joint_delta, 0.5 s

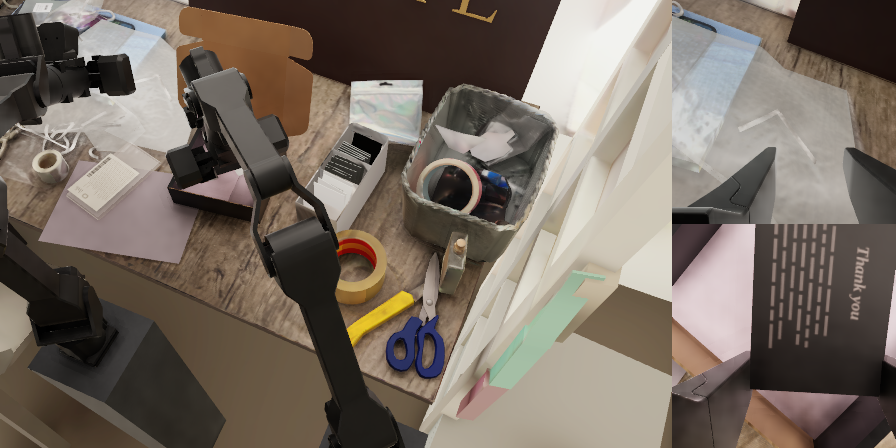R joints 48 132 118 -62 -1 0, 336 147 78, 16 19 -97, 74 -67 -1, 52. L joints 33 85 54 -6 23 1, 389 400 161, 83 6 -55, 22 -95 22, 30. Camera -137 -240 882, 47 19 -86, 38 -92 0

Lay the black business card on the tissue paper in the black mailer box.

R500528508510501500496 L497501500500500499501
